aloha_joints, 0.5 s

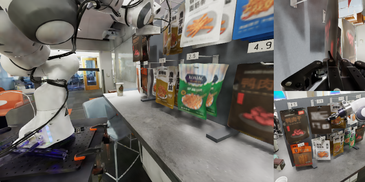R joints 105 -73 -65 -130 -37 149 -26, 516 284 512, 27 89 -37, -96 29 1, 8. Camera 316 -531 291, 13 97 -19, 99 -14 -3
[1.831, -1.275, -1.143, -2.267, -0.651, 2.602, -0.460, 0.09]

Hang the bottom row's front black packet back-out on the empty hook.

[1.836, -1.262, -1.149, -2.263, -0.656, 2.618, -0.460, 0.08]
